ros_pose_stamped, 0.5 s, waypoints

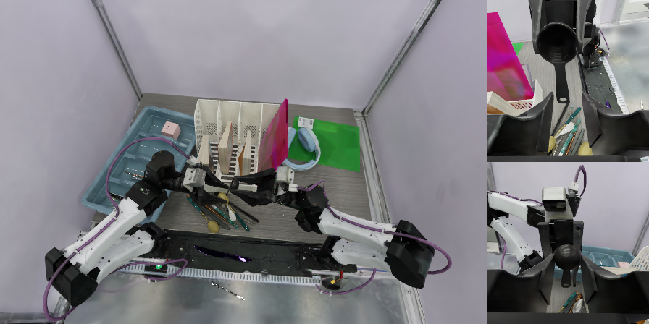R 122 26 338, 7 92 40, 99 -11 8, 37. L 120 64 273, -7 -99 -9, -99 8 -7, 40. Camera -185 -2 978, 51 2 -86, 7 -100 2
right_pose: {position: {x: 0.1223, y: 0.0264, z: 0.3381}, orientation: {x: -0.385, y: -0.393, z: -0.637, w: 0.541}}
right_gripper: {position: 0.0373}
left_pose: {position: {x: 0.1205, y: 0.0644, z: 0.2733}, orientation: {x: 0.482, y: -0.558, z: 0.478, w: 0.478}}
left_gripper: {position: 0.0395}

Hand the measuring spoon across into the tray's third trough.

right_pose: {position: {x: 0.1222, y: 0.0264, z: 0.3382}, orientation: {x: -0.385, y: -0.393, z: -0.637, w: 0.541}}
right_gripper: {position: 0.0274}
left_pose: {position: {x: 0.1261, y: 0.0512, z: 0.2746}, orientation: {x: 0.486, y: -0.547, z: 0.491, w: 0.471}}
left_gripper: {position: 0.0399}
